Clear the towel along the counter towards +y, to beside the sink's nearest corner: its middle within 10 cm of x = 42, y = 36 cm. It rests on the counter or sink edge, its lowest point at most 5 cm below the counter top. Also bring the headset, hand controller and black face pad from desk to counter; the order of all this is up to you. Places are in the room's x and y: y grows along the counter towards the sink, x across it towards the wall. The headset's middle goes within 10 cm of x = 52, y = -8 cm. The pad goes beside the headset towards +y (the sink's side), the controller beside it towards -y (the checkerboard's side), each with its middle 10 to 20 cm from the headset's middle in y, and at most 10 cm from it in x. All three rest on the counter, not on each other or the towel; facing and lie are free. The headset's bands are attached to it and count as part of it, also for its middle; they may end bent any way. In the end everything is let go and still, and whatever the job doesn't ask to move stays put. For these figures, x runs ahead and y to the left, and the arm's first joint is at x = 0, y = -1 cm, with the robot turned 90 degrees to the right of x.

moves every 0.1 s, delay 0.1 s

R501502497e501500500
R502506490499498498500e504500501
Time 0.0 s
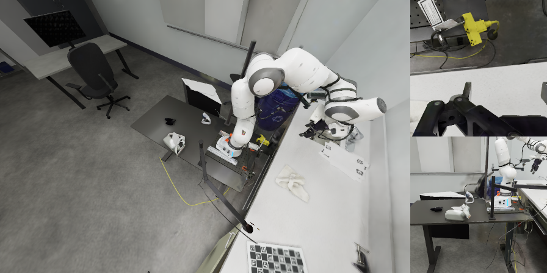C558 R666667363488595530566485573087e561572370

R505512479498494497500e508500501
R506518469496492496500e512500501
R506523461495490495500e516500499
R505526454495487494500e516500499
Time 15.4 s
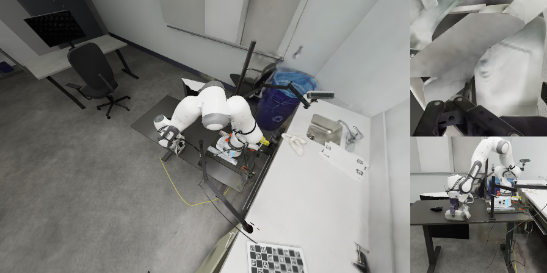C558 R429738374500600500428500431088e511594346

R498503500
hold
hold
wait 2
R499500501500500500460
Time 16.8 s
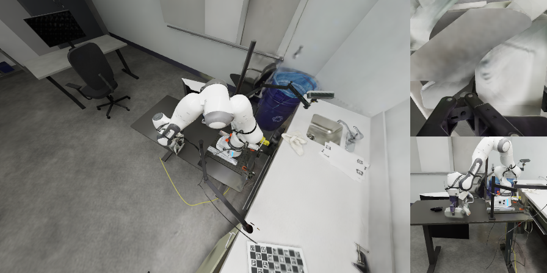C558 R428729373500600500429500429069e516590347

R512452480500491500490
R508477488500495500490
R503492498
R500501505
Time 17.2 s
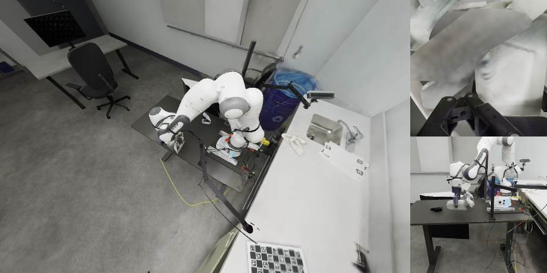C558 R431713367499600499436499424069e529581350

R498499501
R498497498
R499497500
hold
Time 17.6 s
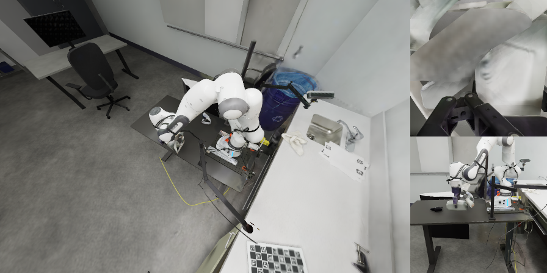C558 R431714367499600500435500424069e528582350

hold
hold
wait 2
R505486489501495500490
R510472478501489500490
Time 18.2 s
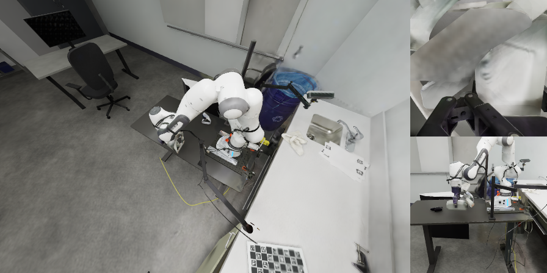C558 R431713367500600500437500423069e530581351

R516455464500485500490
R518450463499483501490
R519448461500482501490
R520449459501482501490
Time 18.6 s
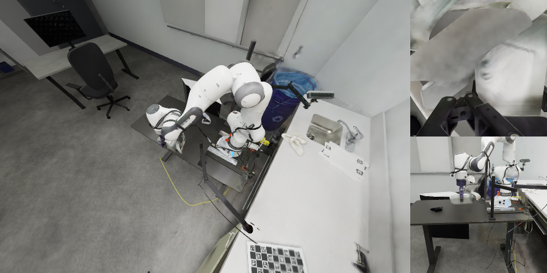C558 R437695353498600499456499410069e543575360

R519449459501482500490
R517449459501482500490
R518448460501482500490
R520448459501482501490
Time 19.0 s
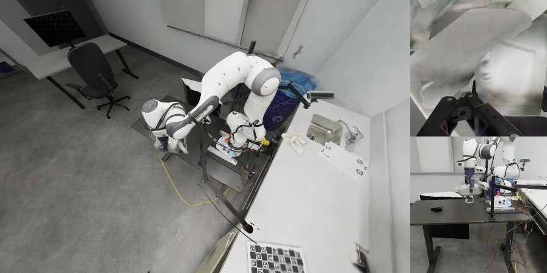C558 R444674336497600500482499402069e556572370

R526451459500484500490
R530454461500485500490
R537459462501487500490
R542462462501489500490
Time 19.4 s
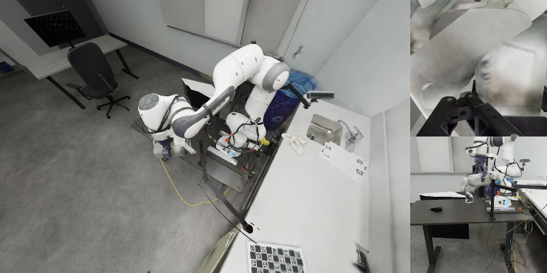C558 R456654319497600499506500400069e563573376

R550467465501492499490
R552471467500494499490
R558478470500496499490
R561482472
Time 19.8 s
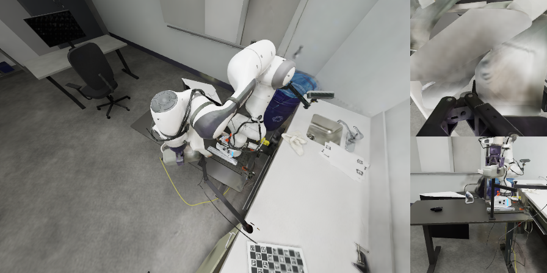C558 R476640305497600500517500401069e570574382

R564487475500498499490
R565489475
R565493477500496498490
R565496478500493498490
